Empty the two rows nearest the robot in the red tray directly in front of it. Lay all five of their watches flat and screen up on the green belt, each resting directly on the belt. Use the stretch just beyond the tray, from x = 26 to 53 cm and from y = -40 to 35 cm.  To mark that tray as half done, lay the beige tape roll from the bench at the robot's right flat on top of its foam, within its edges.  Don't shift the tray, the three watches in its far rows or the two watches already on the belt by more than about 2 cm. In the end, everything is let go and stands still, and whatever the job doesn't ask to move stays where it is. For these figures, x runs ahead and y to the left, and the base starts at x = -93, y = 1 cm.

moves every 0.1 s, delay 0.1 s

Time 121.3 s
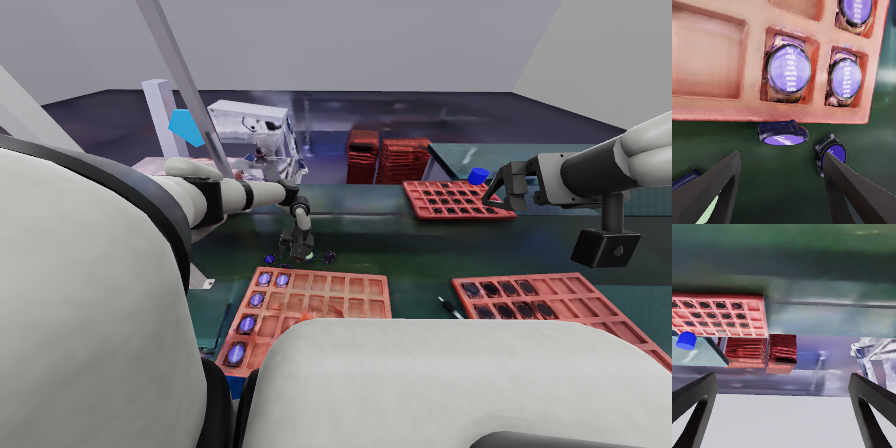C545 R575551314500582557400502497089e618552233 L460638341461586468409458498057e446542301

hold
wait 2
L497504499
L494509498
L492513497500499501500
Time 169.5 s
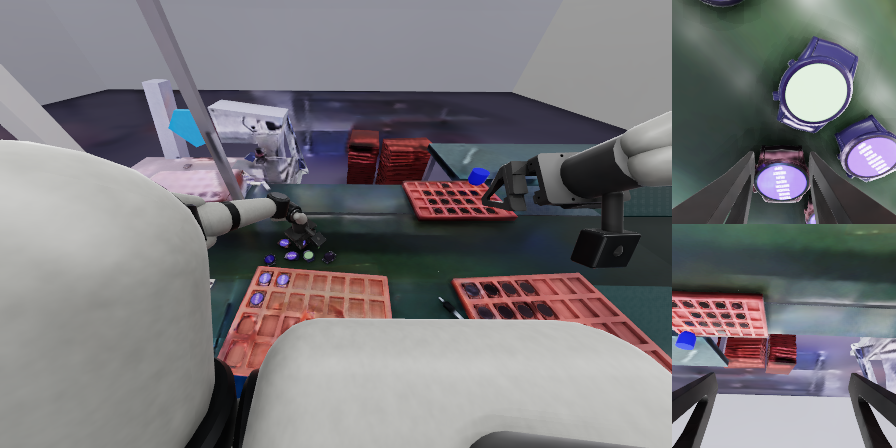C545 R575551314500582557400502497089e618552233 L468649365500600499434500425037e437551296

hold
hold
hold
hold
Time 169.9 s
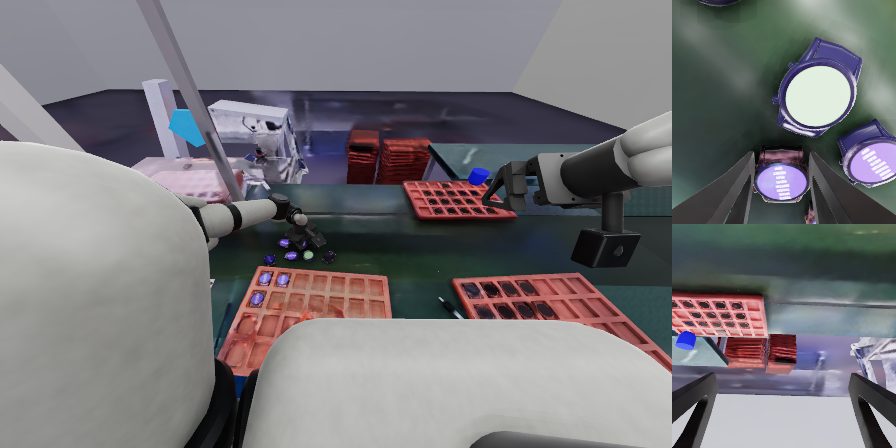C545 R575551314500582557400502497089e618552233 L468650365500600499434500425037e438552296

hold
hold
hold
L499499500500500500514
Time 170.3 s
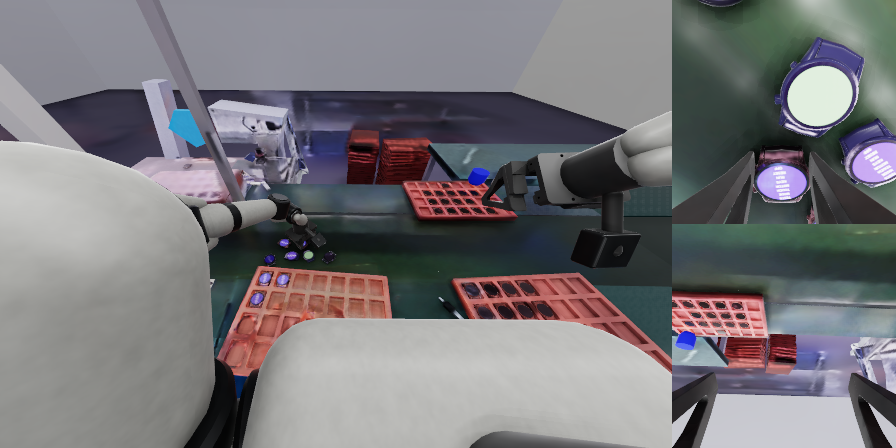C545 R575551314500582557400502497089e618552233 L468650366501600500434500425037e438552296

L500499500500500500514
L500499500500500500508
hold
hold
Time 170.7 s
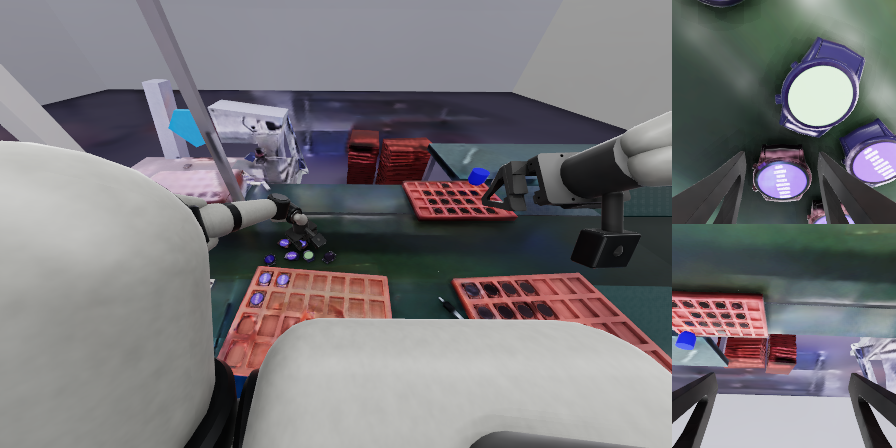C545 R575551314500582557400502497089e618552233 L468650366501600500434500425050e437551295

hold
L500493500
L500487500
L498475500
L498465501
L496459489500502501500
L495458475500504502500
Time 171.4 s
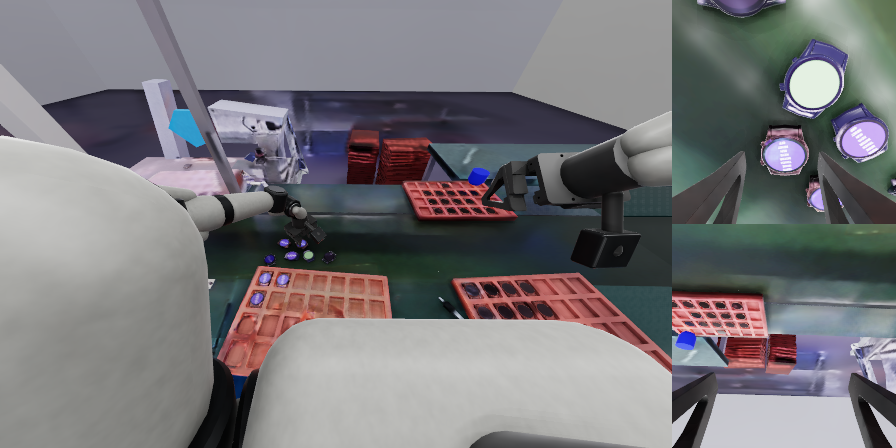C545 R575551314500582557400502497089e618552233 L470641365502600500433502426050e434546294

L493473466499506502500
L491486466500507502500
L494494464500508501500
L496497463500510500495
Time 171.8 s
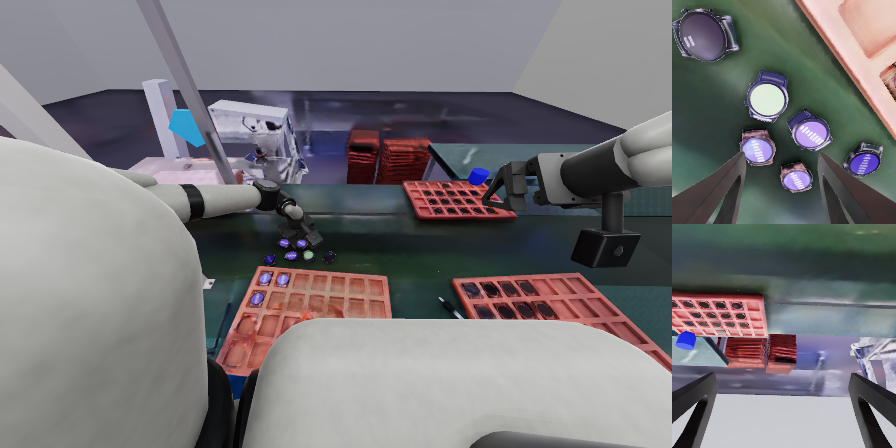C545 R575551314500582557400502497089e618552233 L468632349501600499425500434050e425535286

L496495466500511500495
L496495466500511501492
L496497465501511501492
L497497464501512500492
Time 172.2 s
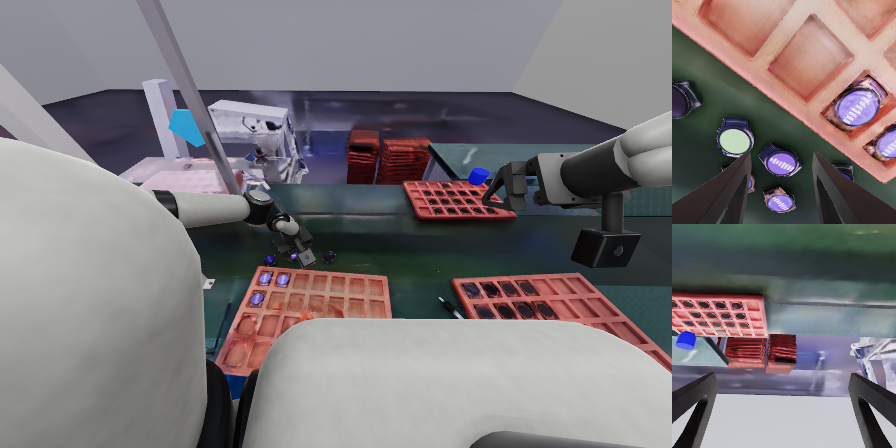C545 R575551314500582557400502497089e618552233 L468632335501600499415500447038e421530279

L497497464500512500494
L497496465500512501500
L498496465500512501500
L498497464500512500500
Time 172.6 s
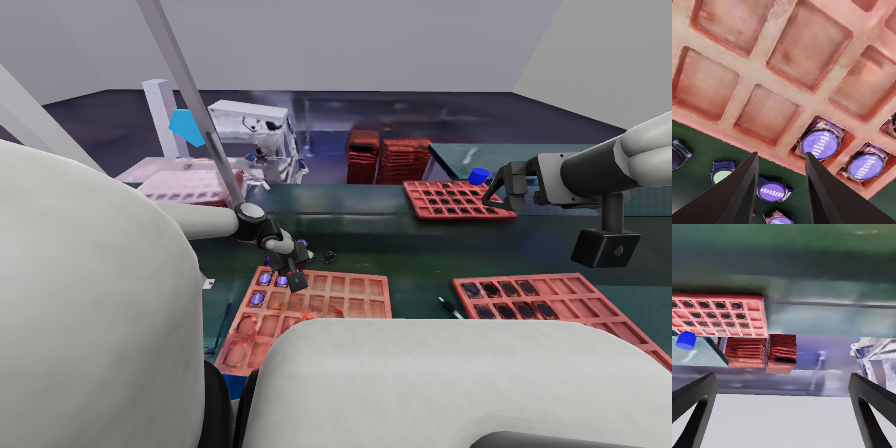C545 R575551314500582557400502497089e618552233 L467632320500600499407500463032e418525272

L497497465500512500500
L497497464500512500500
L498497465501512500500
L498497464501512500500
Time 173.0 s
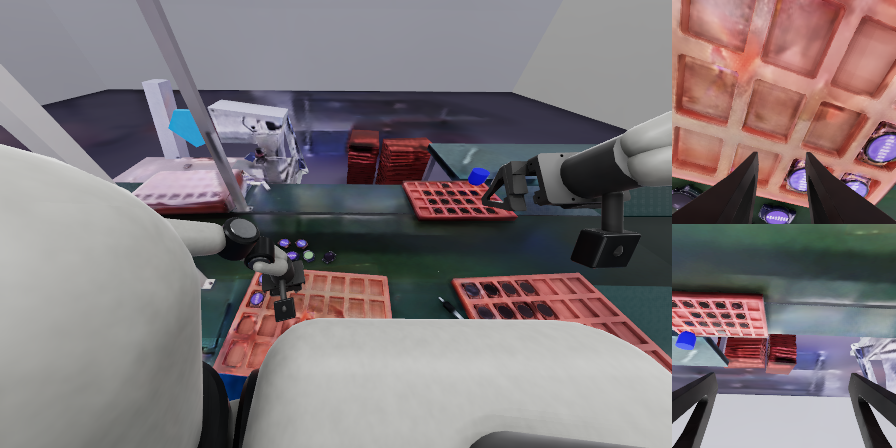C545 R575551314500582557400502497089e618552233 L467632307500600499402500479032e416522266

L499497464500511500500
L499497465500511500500
L499497465500510500500
L498497464500509500500
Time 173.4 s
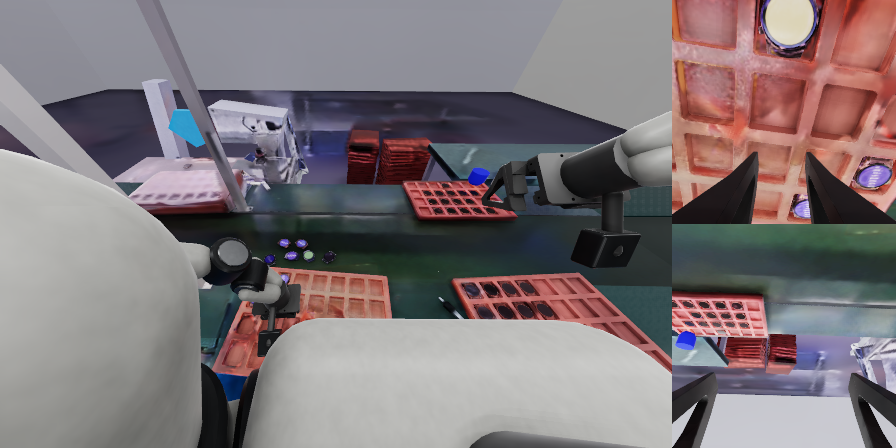C545 R575551314500582557400502497089e618552233 L466632290500600499400500498032e415518257

L499497465500509500500
L499498465500506500500
L500499465500504500500
L499499466501503500500
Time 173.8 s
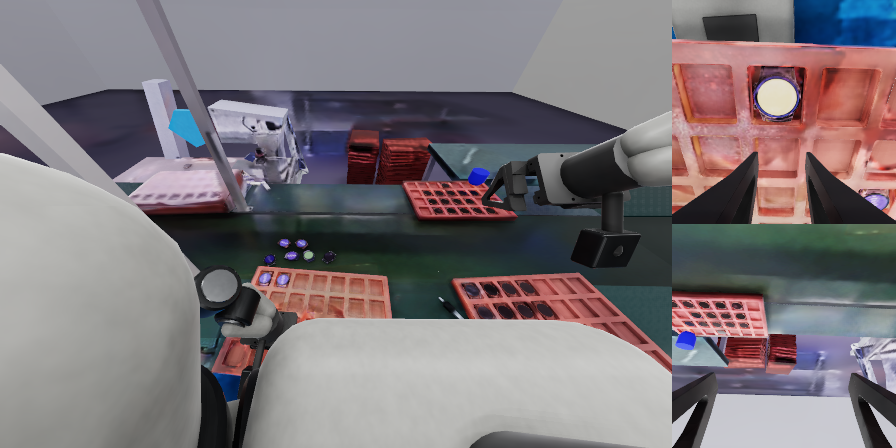C545 R575551314500582557400502497089e618552233 L465632277500600499400500508032e414515250

L500498482
L500504487
L500509488
L501510481
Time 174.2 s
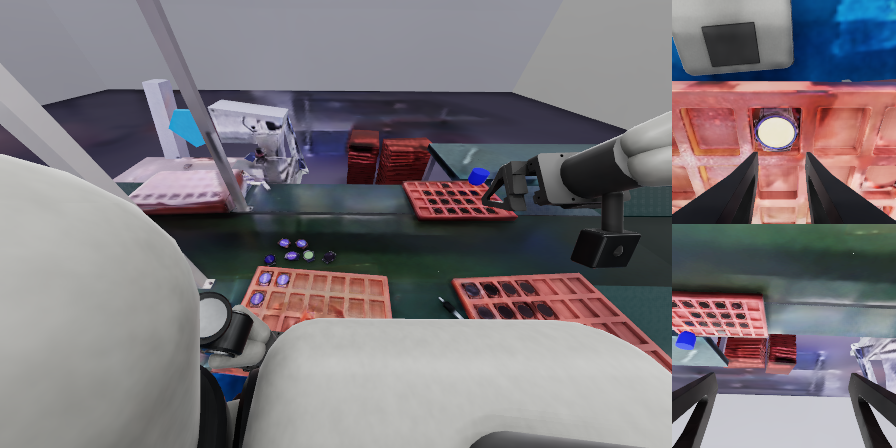C545 R575551314500582557400502497089e618552233 L465633268500600501400500510032e414515246

L502511491
L501512499
L501511501
L501508502
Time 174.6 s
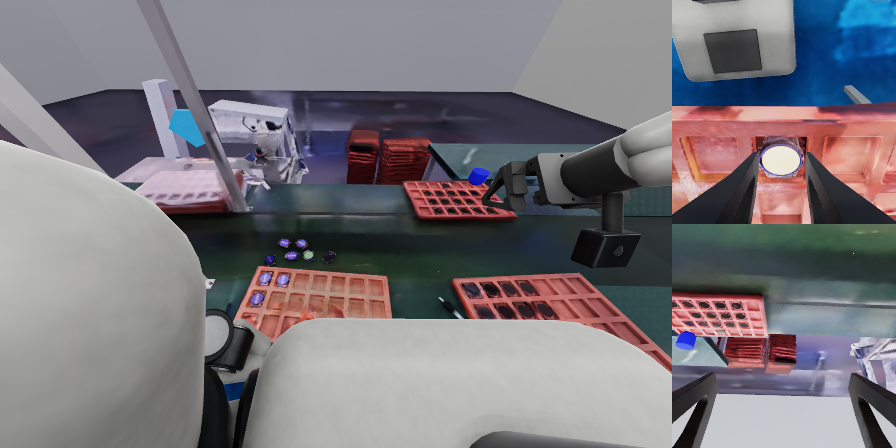C545 R575551314500582557400502497089e618552233 L465638266500600500400500510032e414517249

L501504501
L501504500e497507501
L500504501e497507501
L500505496
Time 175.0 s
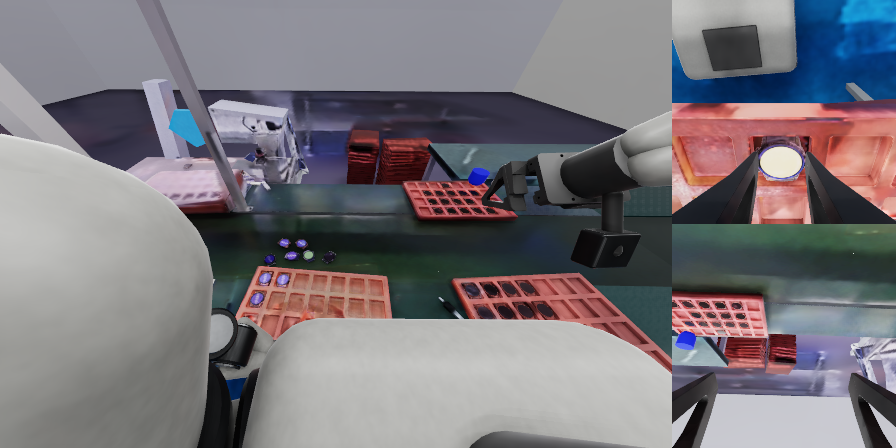C545 R575551314500582557400502497089e618552233 L465640268501600502401501510032e413520251

L500504495
L500505499
L499504500
L499502500
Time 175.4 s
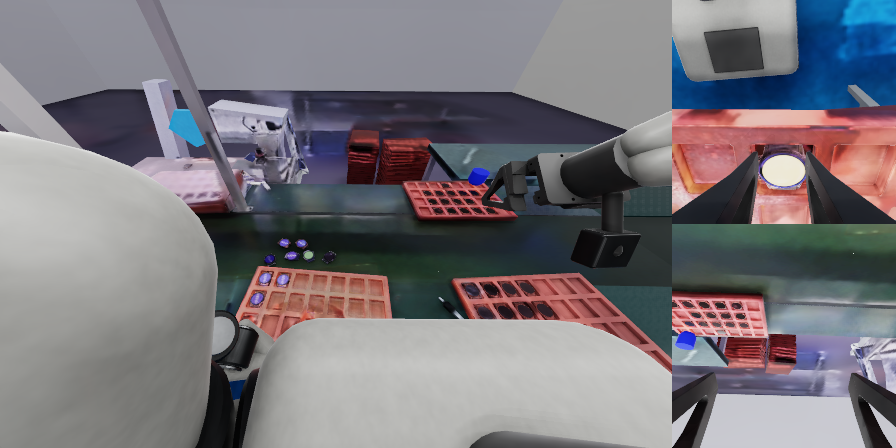C545 R575551314500582557400502497089e618552233 L466642267502600500401501510032e413521252

hold
hold
hold
L498501502
L499502503
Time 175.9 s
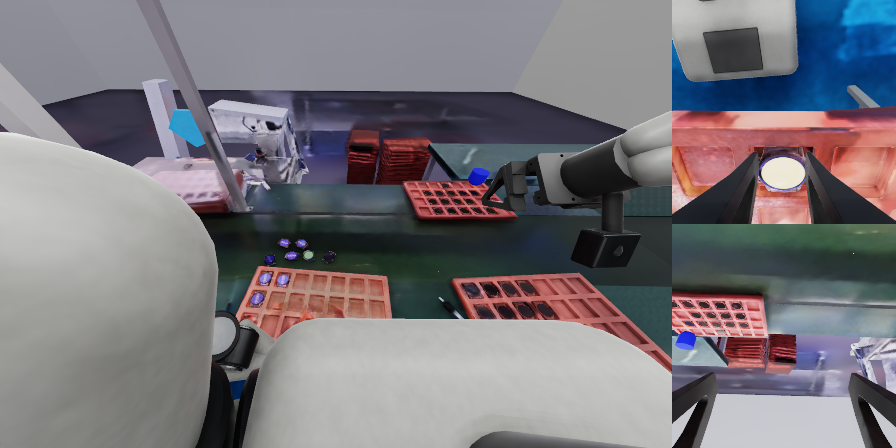C545 R575551314500582557400502497089e618552233 L466642267501600500400501510032e413522252

L499502502
L500502500
L500503501
L501503501
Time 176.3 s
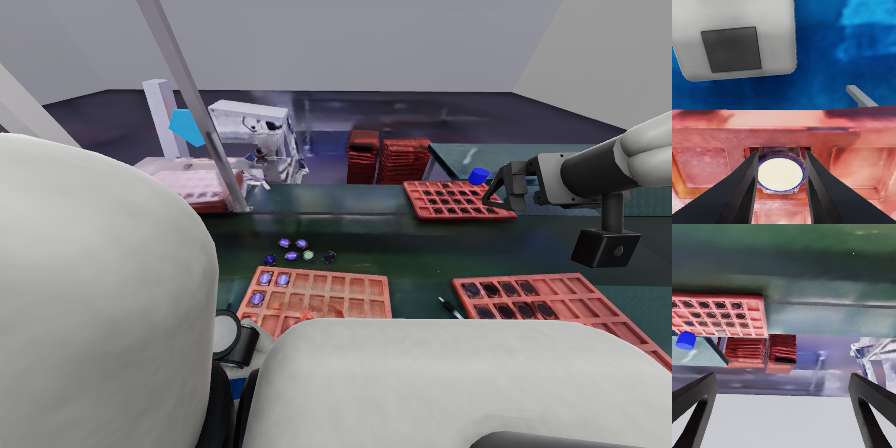C545 R575551314500582557400502497089e618552233 L465643268501600500400501510032e413523253

L501503500499500500507
L500503500499500501507
L500502500
L500502500
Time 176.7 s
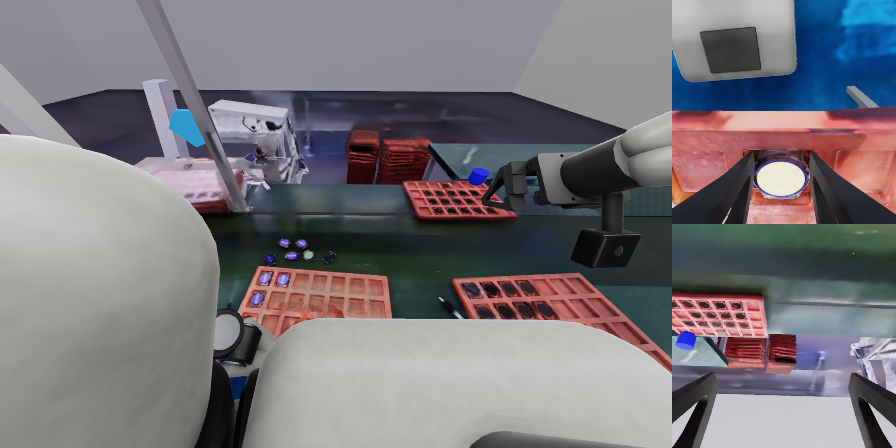C545 R575551314500582557400502497089e618552233 L466645268500600499400500510038e413524255

L499502501
L499502502
hold
hold
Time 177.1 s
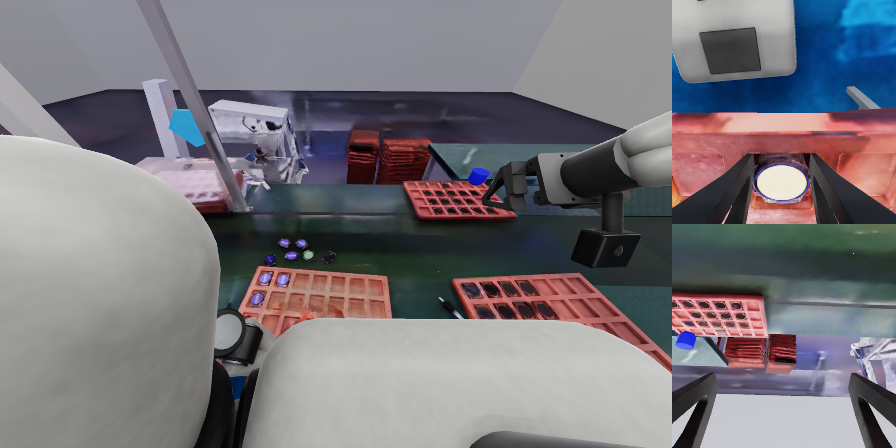C545 R575551314500582557400502497089e618552233 L466645268500600499400500510038e413525256

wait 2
L499500501500500500495
L499500501500500500495
L499500501500500500492
L499500500500500500495
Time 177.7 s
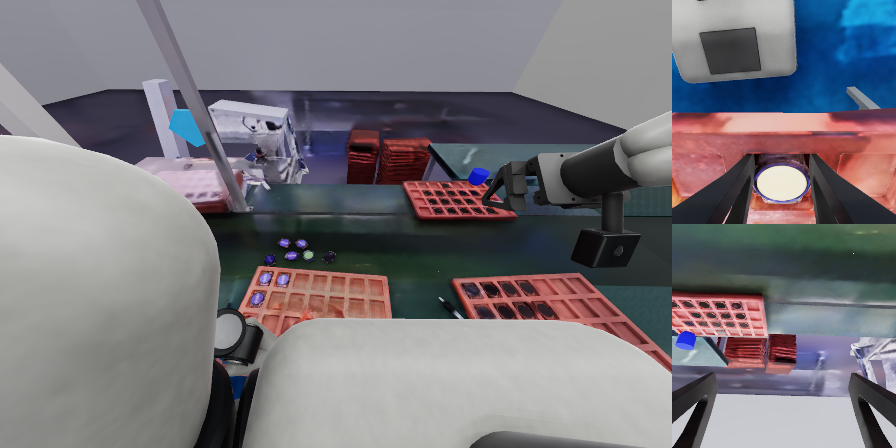C545 R575551314500582557400502497089e618552233 L466645268500600499400500510038e413525256

L499500500500500500495
L499498500500500500506
L499497500
L499494500
L500491500
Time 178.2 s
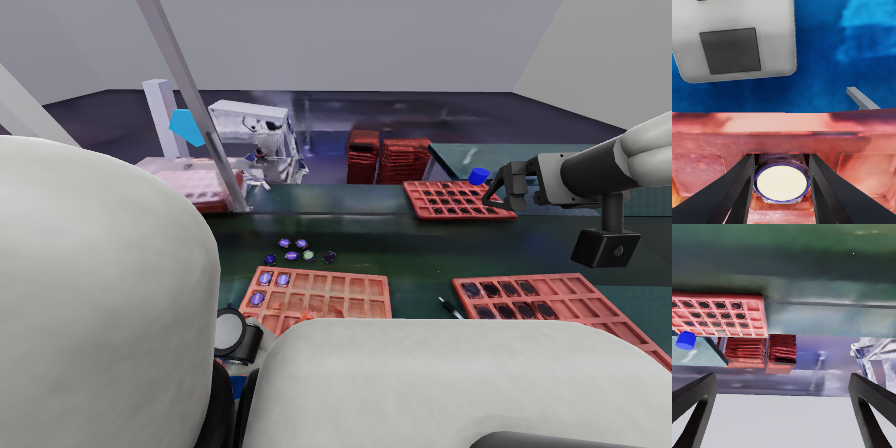C545 R575551314500582557400502497089e618552233 L466645268500600499400500510038e413524255

L500488500
L501486500
L505483503
L508481506
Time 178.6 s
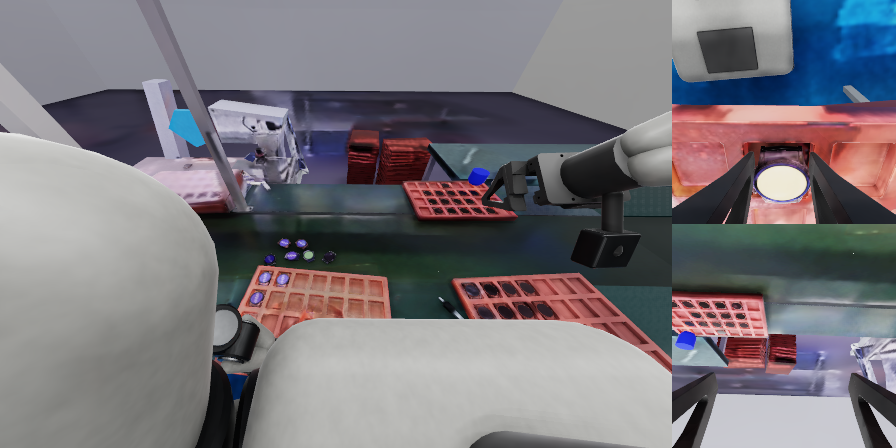C545 R575551314500582557400502497089e618552233 L465642269500600499400500509038e413522254

L514483517
L517485528501499500500
L523490532501499499500
L526494528500499499500
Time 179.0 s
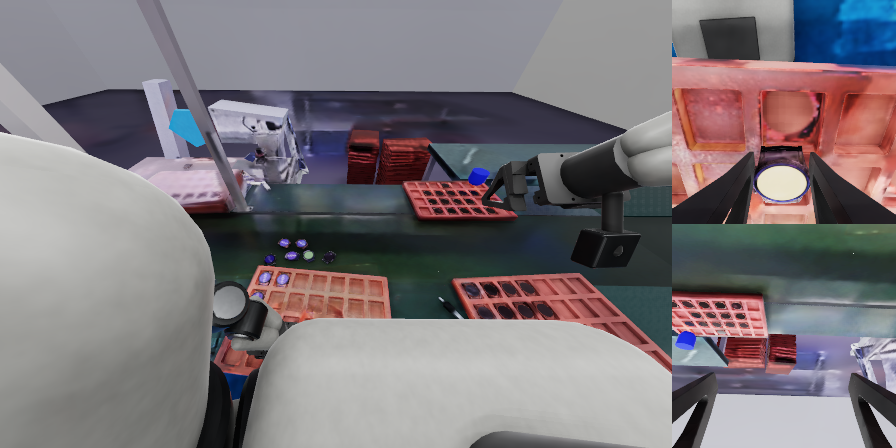C545 R575551314500582557400502497089e618552233 L470637279499600500400499506038e414522257

L523496526500499499500
L521499524499497499500
L521499526499496499500
L522499526500497499500
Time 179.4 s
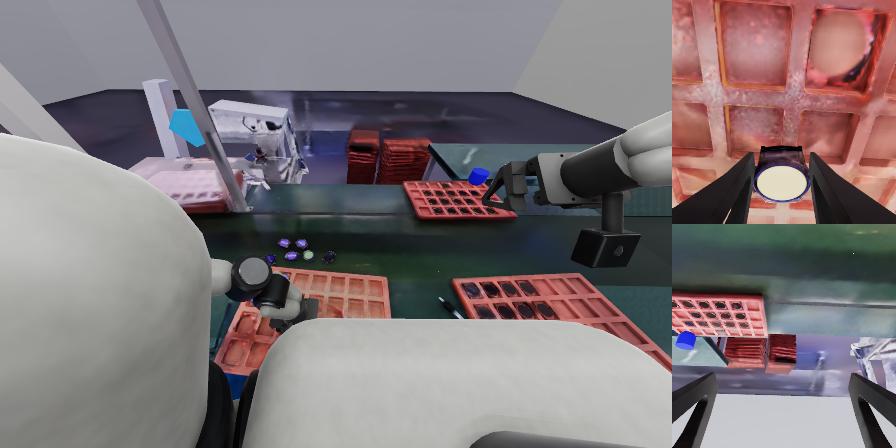C545 R575551314500582557400502497089e618552233 L478636292500600500400500502038e416527266

L522499525499497500500e511509526
L522500525499497500500e512510526
L521497529501498500500
L521496530501497499500
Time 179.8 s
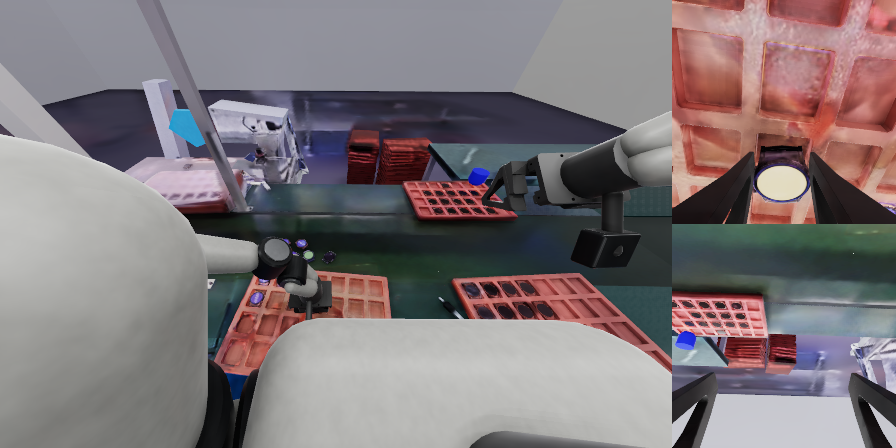C545 R575551314500582557400502497089e618552233 L486636303500600500400500496038e420532276

L521499526499496499500
L522499525499496500500
L522499524499497500500
L523500525499497499500
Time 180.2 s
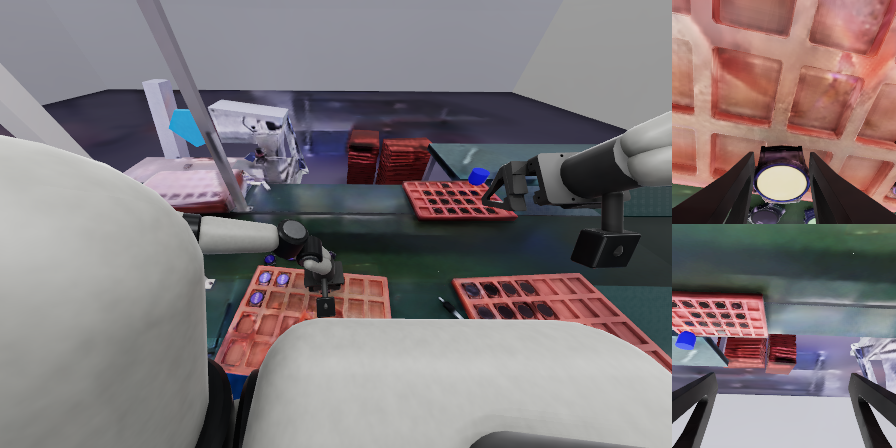C545 R575551314500582557400502497089e618552233 L494636316500600500401500489038e425537284

L521500525499497499500
L522500524499497500500
L523499525500498500500
L523499524500498499500
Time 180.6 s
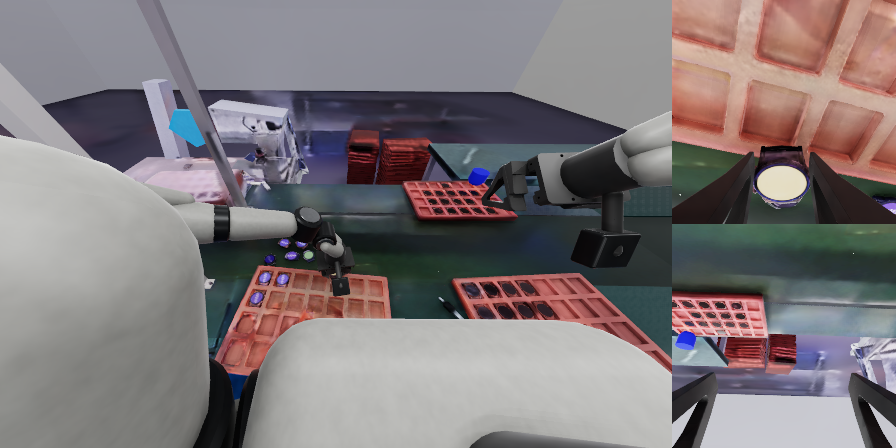C545 R575551314500582557400502497089e618552233 L501636328499600500401499483038e431542291

L522499524499498499500
L522501525
L523501524499499499500
L523506522
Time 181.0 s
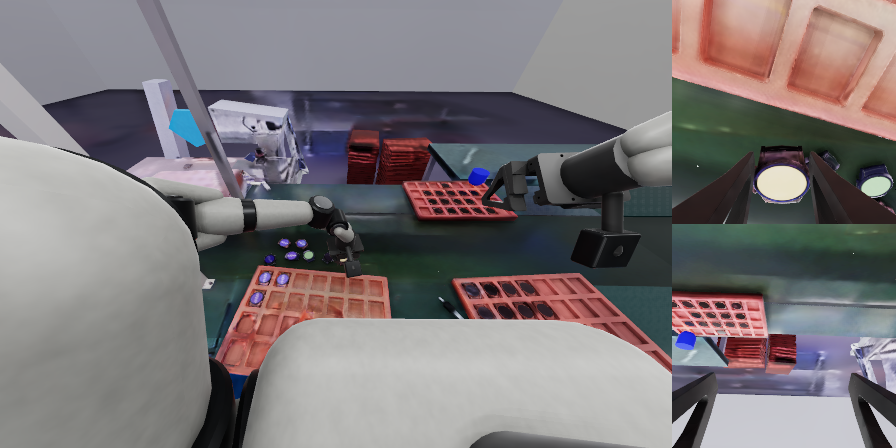C545 R575551314500582557400502497089e618552233 L507637339500600501402500479038e438547296

L520512519
L518513516
L513508509
L508509502
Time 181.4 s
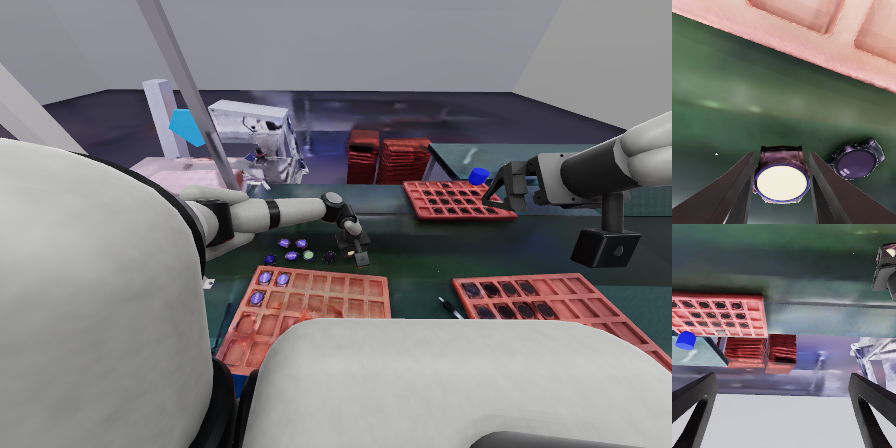C545 R575551314500582557400502497089e618552233 L514641348501600499403500478037e447553300

L504512498
L502514496
L503511497
L504508497
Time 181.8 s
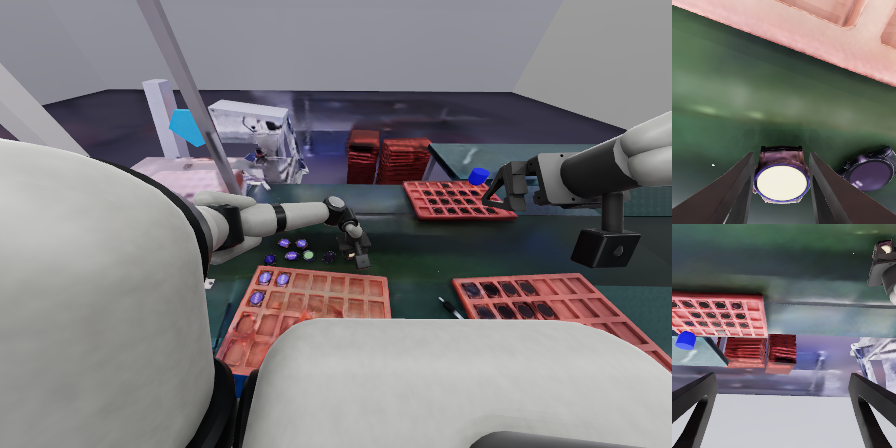C545 R575551314500582557400502497089e618552233 L514646348500600499403499478037e450556301

L504504497
L504503497
L503504498
L503505498
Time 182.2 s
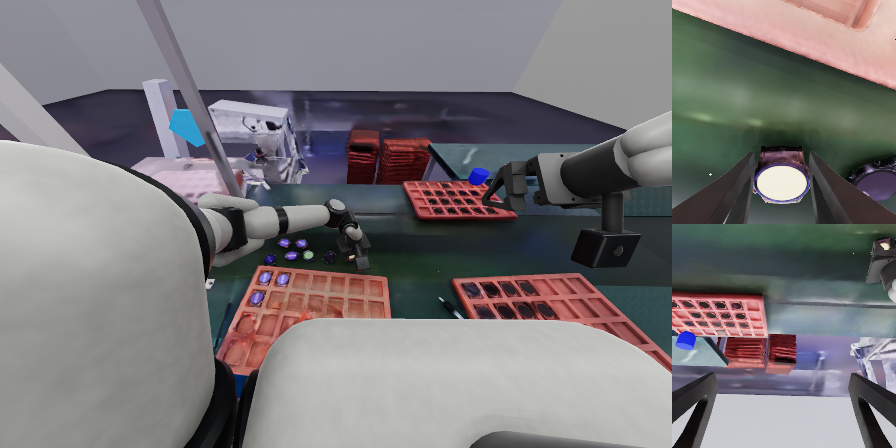C545 R575551314500582557400502497089e618552233 L514648348500600499403499478037e451557301

L503504497
L504503498
L504503498
L504502498
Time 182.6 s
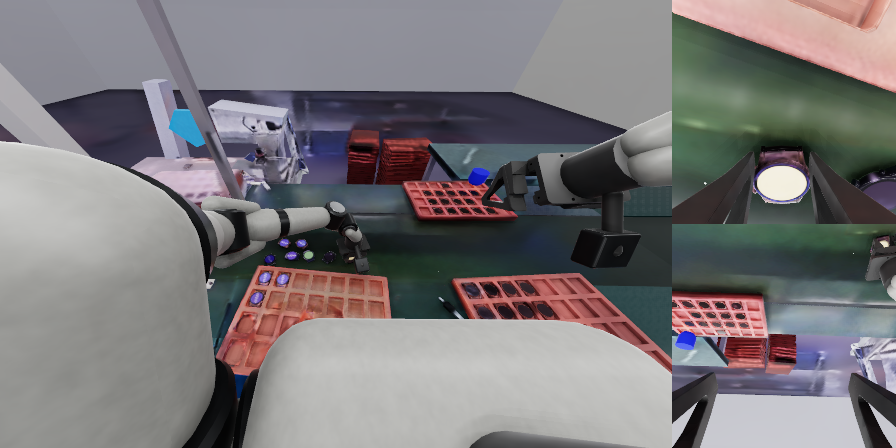C545 R575551314500582557400502497089e618552233 L514651348499600499403499478037e451558301

L504499498
L504499498
L504499498
L504499498
L504499498
L503500498
